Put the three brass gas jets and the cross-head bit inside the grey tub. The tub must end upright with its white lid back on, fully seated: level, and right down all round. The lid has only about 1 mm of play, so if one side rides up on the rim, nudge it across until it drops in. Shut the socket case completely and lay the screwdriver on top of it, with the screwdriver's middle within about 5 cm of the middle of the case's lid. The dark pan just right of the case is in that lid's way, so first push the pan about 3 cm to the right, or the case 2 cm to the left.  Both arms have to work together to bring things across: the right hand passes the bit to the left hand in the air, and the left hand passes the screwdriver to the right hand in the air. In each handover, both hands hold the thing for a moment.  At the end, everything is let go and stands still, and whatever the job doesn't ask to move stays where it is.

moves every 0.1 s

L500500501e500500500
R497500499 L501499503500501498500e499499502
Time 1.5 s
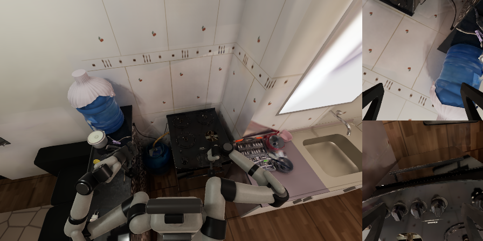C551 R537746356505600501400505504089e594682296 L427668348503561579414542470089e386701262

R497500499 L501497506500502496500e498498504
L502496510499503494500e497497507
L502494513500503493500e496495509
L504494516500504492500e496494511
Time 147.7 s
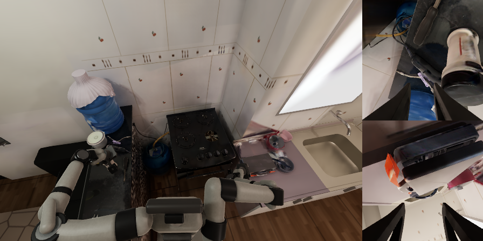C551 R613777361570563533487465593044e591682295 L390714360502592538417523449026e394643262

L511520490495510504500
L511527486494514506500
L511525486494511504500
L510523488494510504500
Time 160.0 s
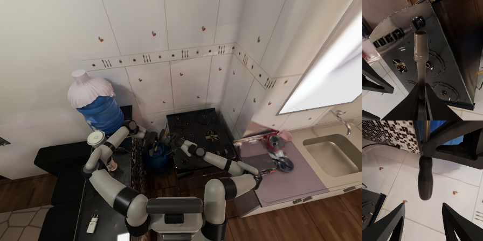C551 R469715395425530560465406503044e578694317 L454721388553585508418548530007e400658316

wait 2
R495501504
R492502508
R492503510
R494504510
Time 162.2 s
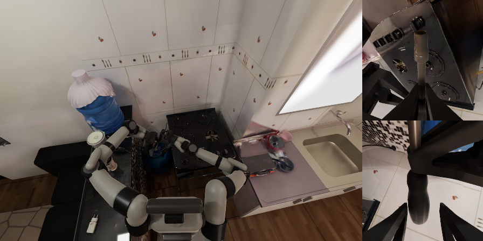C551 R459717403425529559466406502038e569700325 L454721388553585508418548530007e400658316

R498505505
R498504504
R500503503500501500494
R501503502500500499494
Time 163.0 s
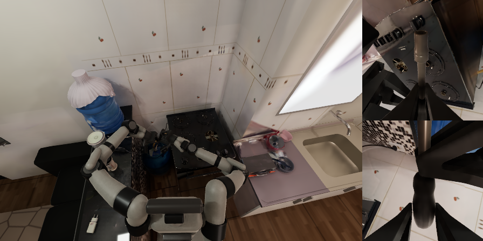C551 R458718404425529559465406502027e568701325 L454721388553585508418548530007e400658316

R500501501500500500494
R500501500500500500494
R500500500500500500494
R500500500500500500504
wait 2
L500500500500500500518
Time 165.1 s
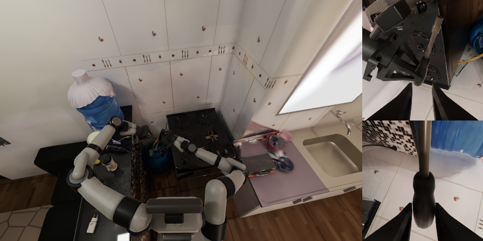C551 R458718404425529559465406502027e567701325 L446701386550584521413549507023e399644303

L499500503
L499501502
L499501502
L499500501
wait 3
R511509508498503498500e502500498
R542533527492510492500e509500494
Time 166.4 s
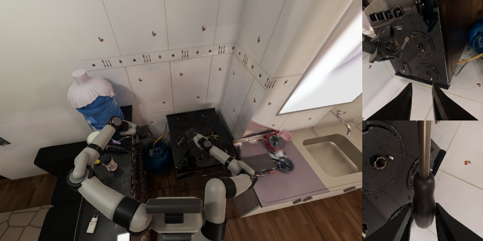C551 R506748423461563568451424542027e576700318 L446701386549584521413549507023e399644303

R670575499471532482500e524494477
R642556499479527484500e519494481
R657553470476529484500e521491478
R668543441470533488500e521489476
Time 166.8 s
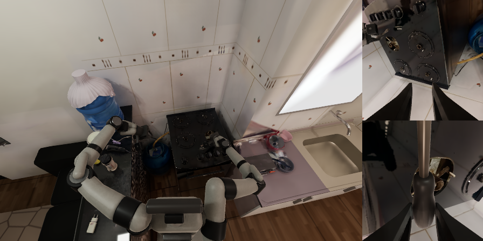C551 R565770419501588548464455582027e583697312 L446701386549584521413549507023e399644303

R636525454479526489500e516489481
R639511435479527488500e516485480
R621500422477528493500e514486481
R594499439484522493500e510489486
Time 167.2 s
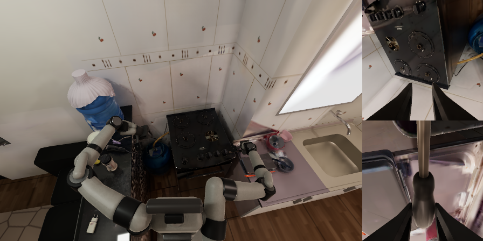C551 R623773393528595514497486599027e589692304 L446701386549584521413549507023e399644303

R585490437487520493500e510486486
R559485447489517498500e507490489
R552488451489515497500e506491491
R528493472494508497500e503494495
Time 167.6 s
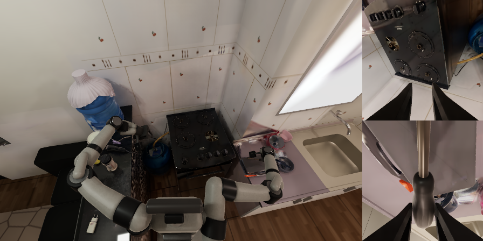C551 R647768373535594494518499598027e592688300 L446701386549584521413549507023e399644303

R502499495
R495501501
hold
R499501498
R499501499
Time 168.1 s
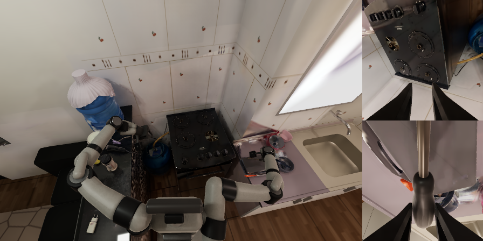C551 R646768374535594494518499598027e592687300 L446701386549584521413549507023e399644303

hold
hold
R501506499
R501512499
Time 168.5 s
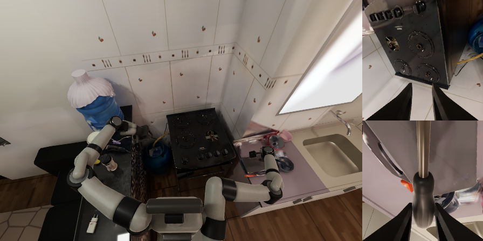C551 R646769374534594494519500598027e592688300 L446701386549584521413549507023e399644303

R500517499
R501517499
R501514501
R501513501
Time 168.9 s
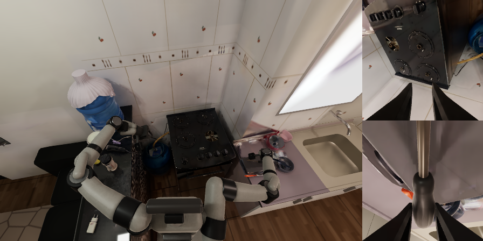C551 R646775373534594492520501598027e591693302 L446701386549584521413549507023e399644303

R500512501
R500510501
R500510501
R501508501
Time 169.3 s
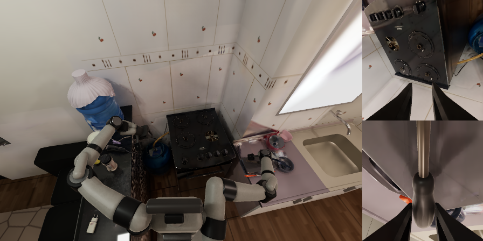C551 R646779373534594492520500598027e590695303 L446701386549584521413549507023e399644303

R500508501
R500507501
R501507501
R501506501
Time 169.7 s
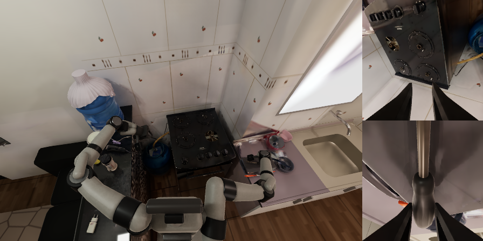C551 R646782373534594492520501598027e589697304 L446701386549584521413549507023e399644303

R500506501
R500505501
R501505501
R501505501
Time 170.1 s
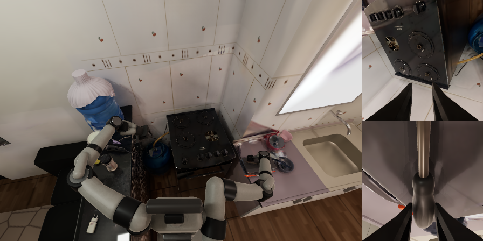C551 R646784373534594492520501598027e588699305 L446701386549584521413549507023e399644303

R500506501
R500505501
R499507501
R499506501
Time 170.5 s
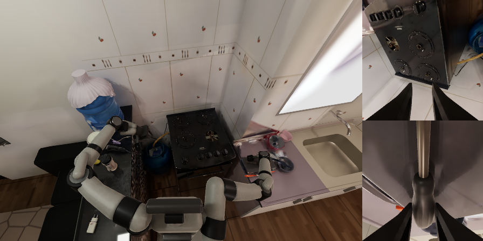C551 R647784373535593493521500598027e587700305 L446701386549584521413549507023e399644303

R498508500
R497509500
R496509499
R496508499500498501514
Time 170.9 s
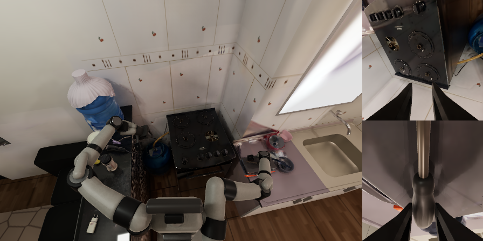C551 R648785374535593494521499598029e587700306 L446701386549584521413549507023e399644303

R496508498500498501509
R496507498499499501505
R497504499
R497504499
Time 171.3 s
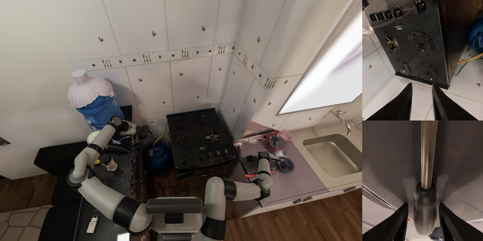C551 R647787373534594494520499598036e587701306 L446701386549584521413549507023e399644303

R499502499
hold
hold
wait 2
R500494500
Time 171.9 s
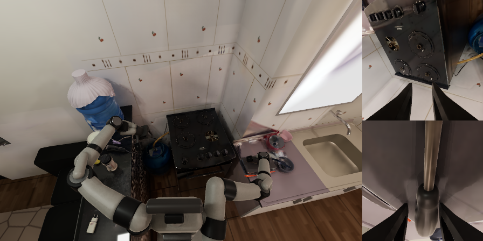C551 R646787373534594493519500598036e587701306 L446701386549584521413549507023e399644303

R500488500
R498485501
R504482497
R504484495
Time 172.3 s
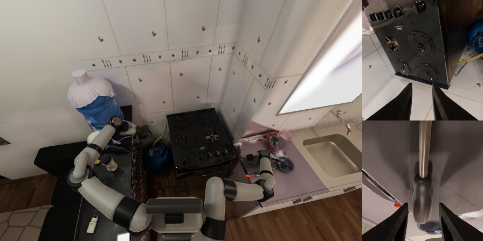C551 R645781375534594495518499598036e589697304 L446701386549584521413549507023e399644303

R501486494
R500485494
R501485494
R501484494
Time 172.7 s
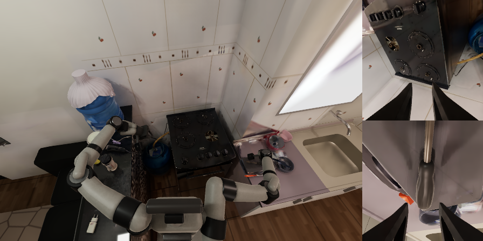C551 R645776374534594495518499598036e591693301 L446701386549584521413549507023e399644303

R500485494
R500485494
R501485494
R501491495
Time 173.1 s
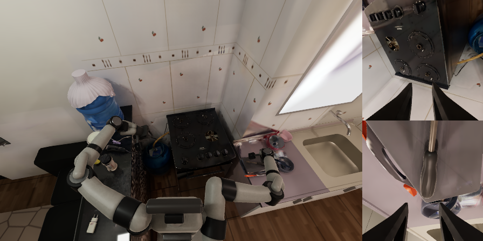C551 R645770372534594495518499598036e593687298 L446701386549584521413549507023e399644303

R501496497
R499499499
R498500499
R498500499
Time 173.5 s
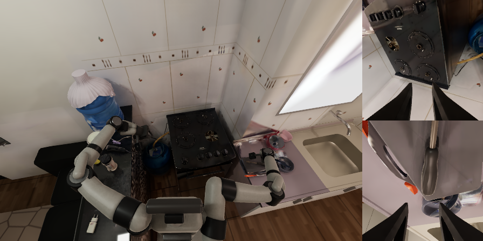C551 R645770372534594495518499598036e593686298 L446701386549584521413549507023e399644303

hold
hold
hold
hold
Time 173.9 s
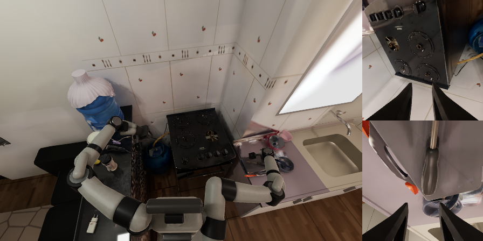C551 R645770371534594494519499598036e593686298 L446701386549584521413549507023e399644303

hold
hold
hold
hold
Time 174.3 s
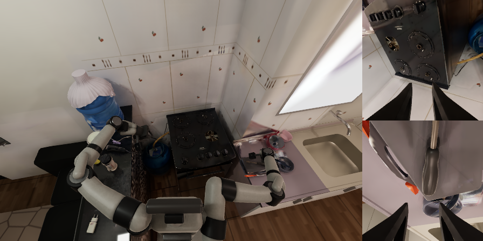C551 R645770371534594494519499598036e593686298 L446701386549584521413549507023e399644303

hold
hold
hold
hold
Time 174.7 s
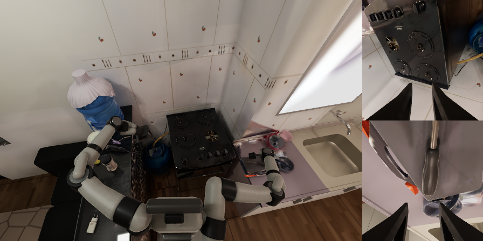C551 R645770371534594494519499598036e593686298 L446701386549584521413549507023e399644303

hold
hold
hold
hold
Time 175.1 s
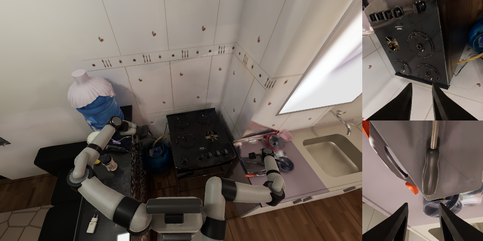C551 R645770371534594494519499598036e593686298 L446701386549584521413549507023e399644303

done
